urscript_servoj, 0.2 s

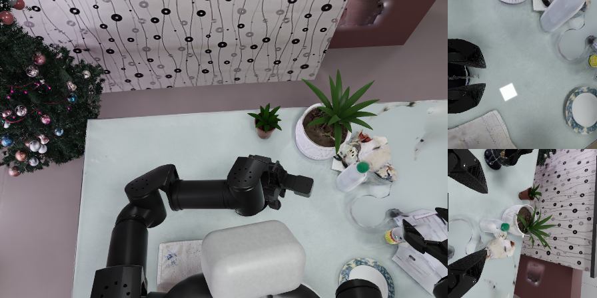R joints 23 -24 -72 -151 5 75 97, 263 -454 370, 76 29 -59, 34 -94 -2, 92. L joints -60 11 -78 -108 -10 72 -74, 334 -132 164, -11 -33 -94, -94 34 -1, 25. Camera 57 34 1291, 37 2 -93, 4 -100 0
servoj([0.3941, -0.4205, -1.2497, -2.6321, 0.0906, 1.3157, 1.6903]) # right
rq_move(0) # right
servoj([-1.0450, 0.1855, -1.3686, -1.8849, -0.1816, 1.2521, -1.2882]) # left
rq_move(185) # left

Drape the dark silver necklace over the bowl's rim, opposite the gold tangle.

servoj([-1.0409, 0.2553, -1.2780, -2.0188, -0.1682, 1.3259, -1.3062]) # left
rq_move(183) # left
